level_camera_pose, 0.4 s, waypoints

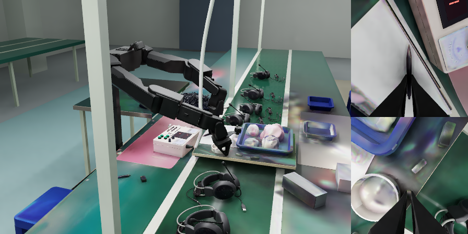R 243 736 1505, 32 94 9, 27 0 -96, 9. L 198 734 1765, -14 98 -11, -63 0 78, 9. Camera 812, 0 34 94, 100 0 0
R561684626532594509527500404009 L549684691486598489437500578009

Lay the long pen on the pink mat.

R561684626532594510527501404002 L549684691486598489437500578003
